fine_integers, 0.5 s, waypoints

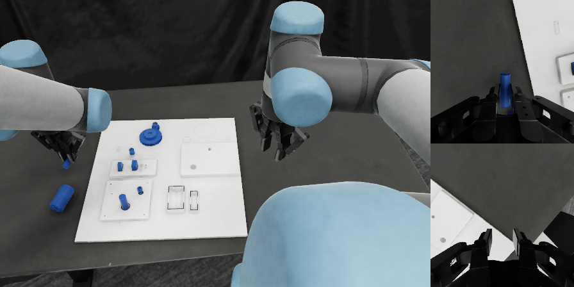R 340 -191 178, 0 0 -100, -83 -56 0, 30. L 488 279 63, -1 0 -100, -35 -94 0, 13. Camera -130 2 726, 67 -10 -74, -15 -99 0
34006,-19108,17756,-27670,14766,-10,3019,48809,27892,6322,-30895,5655,82,1346

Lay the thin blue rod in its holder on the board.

34011,-19106,17758,-27671,14766,-9,3035,44113,11119,6717,-31212,3642,-30,2
